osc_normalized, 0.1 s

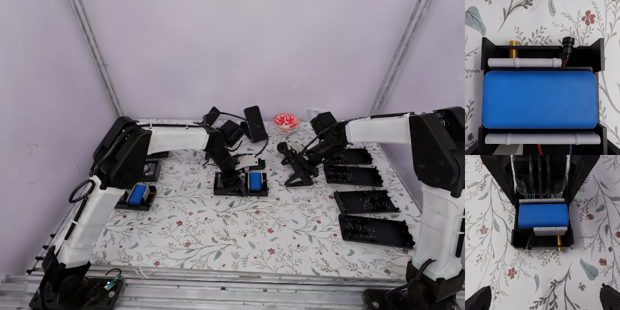R 360 -145 77, 0 71 -70, 100 0 0, 94. L 356 1 23, 0 -48 -88, -100 -1 0, 93. Camera -186 2 643, 74 4 -67, 4 -100 -1

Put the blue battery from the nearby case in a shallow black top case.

[-0.003, 0.013, 0.000, 0.000, 0.000, 0.000, -1.00, -0.002, 0.005, 0.003, -0.025, -0.003, -0.003, -1.00]
